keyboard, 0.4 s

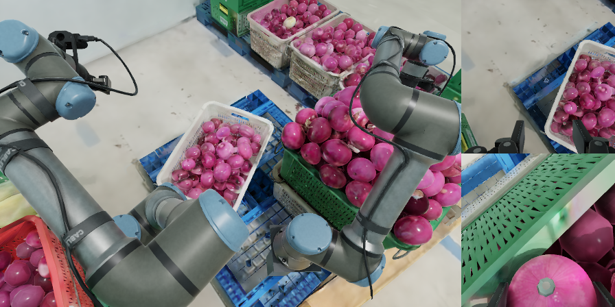R 634 877 680, -20 87 -46, 12 -44 -89, 78. L -395 586 554, 0 89 46, 100 -1 2, 50. Camera 1496, -1 87 50, 100 1 0

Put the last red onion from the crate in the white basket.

R> d3 r5 w2 x40 L> x1
